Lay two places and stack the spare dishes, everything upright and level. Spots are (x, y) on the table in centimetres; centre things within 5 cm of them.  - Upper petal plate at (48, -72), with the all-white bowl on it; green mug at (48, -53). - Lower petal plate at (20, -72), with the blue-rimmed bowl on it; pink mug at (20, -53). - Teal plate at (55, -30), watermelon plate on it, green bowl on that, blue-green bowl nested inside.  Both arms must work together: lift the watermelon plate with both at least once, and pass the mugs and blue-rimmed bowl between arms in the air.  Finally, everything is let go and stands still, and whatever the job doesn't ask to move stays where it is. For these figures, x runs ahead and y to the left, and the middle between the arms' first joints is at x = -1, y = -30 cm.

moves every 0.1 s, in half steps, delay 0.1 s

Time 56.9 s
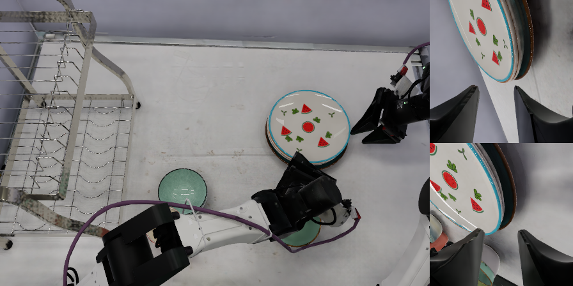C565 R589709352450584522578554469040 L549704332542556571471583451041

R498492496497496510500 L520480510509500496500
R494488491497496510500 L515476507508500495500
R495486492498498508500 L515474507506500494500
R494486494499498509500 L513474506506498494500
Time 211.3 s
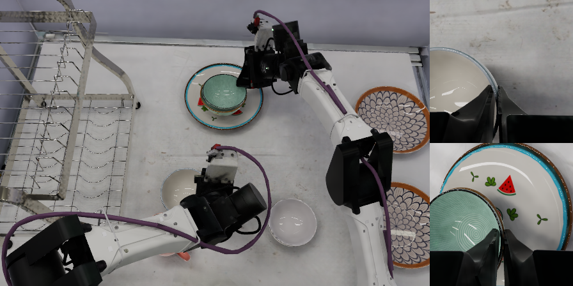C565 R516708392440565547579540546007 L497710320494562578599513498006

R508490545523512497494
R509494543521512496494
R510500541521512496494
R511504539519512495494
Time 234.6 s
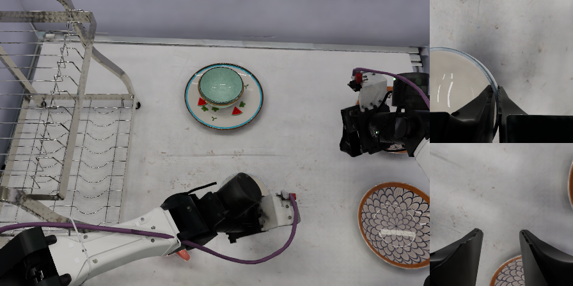C565 R575691339474584547593508537043 L523703297568572517515509401006

R419500421483460497500 L547468477498546487495
R434500432486466496500 L544470482499538486495
R436500428486466496500 L540468484497540486495
R437502427484466495500 L538468483497540486495
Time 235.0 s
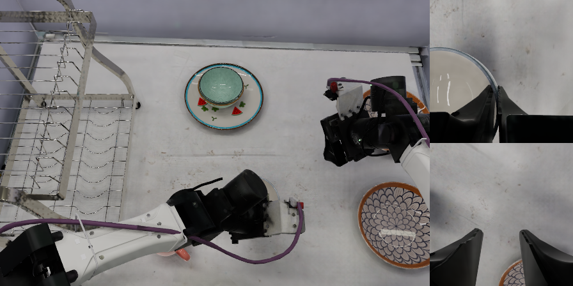C565 R564690333468586541587508549043 L526702294569572506499508400006

R428502422483462497500 L540466484495544485495
R440502429484466495500 L535468488498536485495
R452500436486470496500 L532468486497534486495
R462498442486474496500 L532470486497532486495
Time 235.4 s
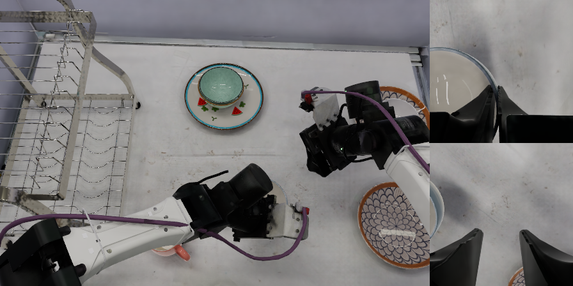C565 R554689327464587533579509561043 L528702292569572495485507401006

R461496444489474496500 L532468489495532485495
R464494448490476497500 L531470491495528485495
R471492455490478497500 L527472490495526485495
R480490460492482498500 L526472492495522485495
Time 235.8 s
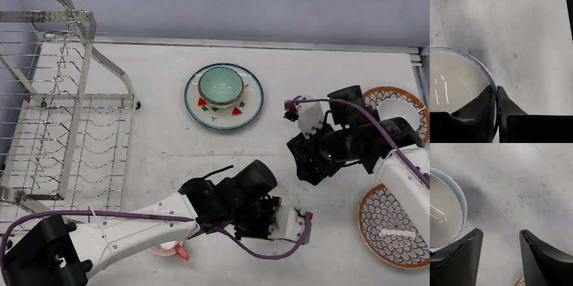C565 R548690323462589527574511567043 L529701291568572488476506403006

R484488465492484498500 L526470492495520485495
R485488467494484499500 L527468493495518485495
R484486469495484497500 L526468495495518485495
R482488468495484497500 L526470495495516485495
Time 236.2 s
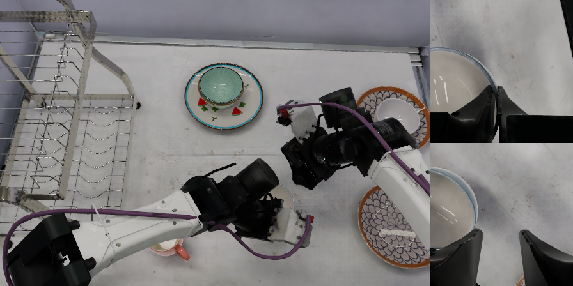C565 R545690321462589525571511569043 L530701290567573484470506405006

R484486469494484499500 L526472495495516485495
R490488473494486499500 L524472496493514484495
R497488477495490497500 L525472497493512484495
R499490478495490497500 L524470498493510484495
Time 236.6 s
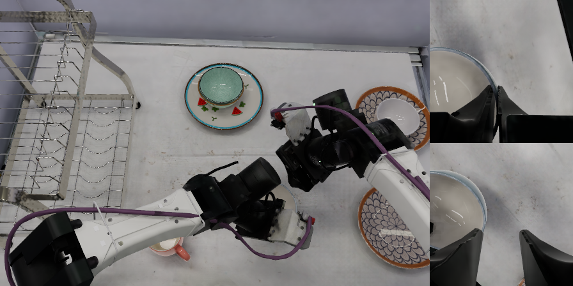C565 R543690319461589523569511572043 L530701290566573482467506406006

R499492478495490497500 L523472497495510485495
R499492478495490497500 L518480494496508488495
R501492479495490497500 L511490493497506493495
R500492481497492498500 L508496495
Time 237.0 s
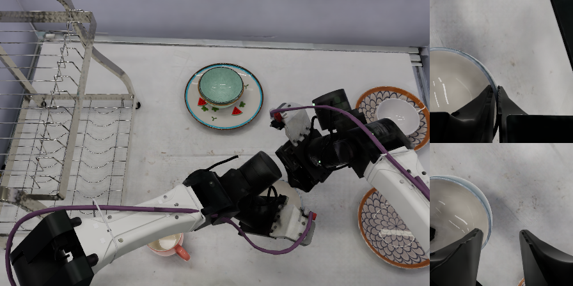C565 R543689319461589522568511572043 L532698290569569478465506407006

R500496484496494500500 L505498499
R500498488 L504498500
R500498493 L503496502
hold
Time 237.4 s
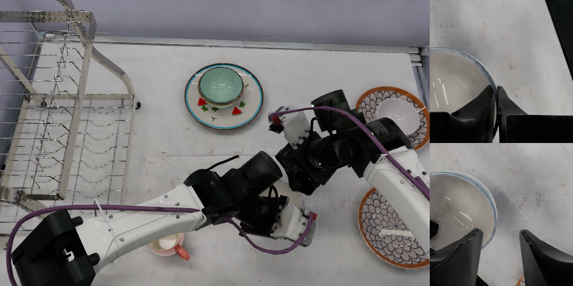C565 R543689317462590519566512574043 L533698289570568476463505407006

hold
R498496503
R500496504
R501498503
hold
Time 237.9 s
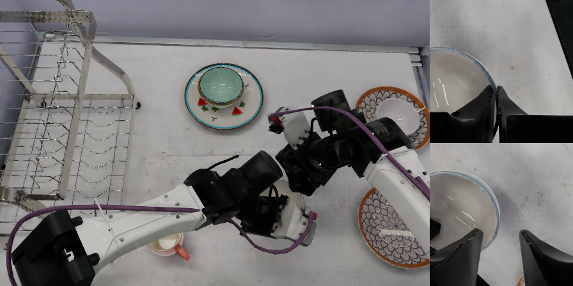C565 R542689316461590519565513574043 L533698289570568476463505407006

hold
hold
hold
hold
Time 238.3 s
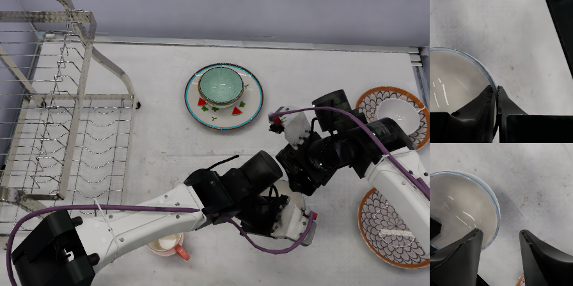C565 R542688316461590519565513575043 L533698289570568476463505407006

R497512501502500501488
R494520499501500503488
R493530496501500503491
R494538491
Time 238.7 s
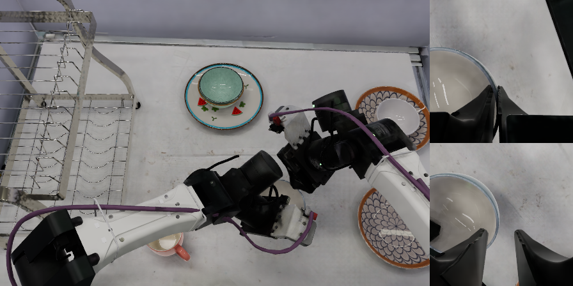C565 R542689317460589520565512575032 L533698289570568476464505407006

R492536493499502502500
R491532495
R491528495
R491526495
